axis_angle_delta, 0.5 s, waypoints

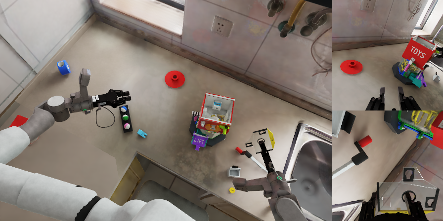R 480 -209 141, 79 31 -53, 27 60 75, 53. L 400 369 208, 69 -70 -17, -62 -70 35, 24. Camera 99 26 1024, 36 19 -91, 47 -88 0

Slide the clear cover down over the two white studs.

right position: 0.3 4.2 1.7; rotation: -0.29 -0.71 0.64 31.7; gripper: 1.2
left position: 0.0 0.0 0.0; gripper: 2.5
